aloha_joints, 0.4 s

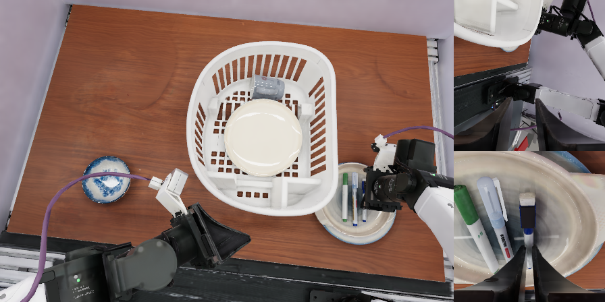R joints -8 94 50 -38 0 -7, 251 -339 26, 13 -1 -99, -2 -100 0, 9. L joints -67 58 45 -14 -11 -87, 136 -17 244, 51 -73 -46, 16 -45 88, 28. Camera 144 3 778, 26 3 -96, 11 -99 0
[-1.162, 1.020, 0.783, -0.236, -0.191, -1.523, 0.32, -0.132, 1.635, 0.868, -0.666, -0.002, -0.114, 0.10]

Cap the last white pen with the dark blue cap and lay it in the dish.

[-1.162, 1.020, 0.783, -0.232, -0.191, -1.523, 0.32, -0.133, 1.634, 0.873, -0.663, -0.004, -0.112, 0.27]
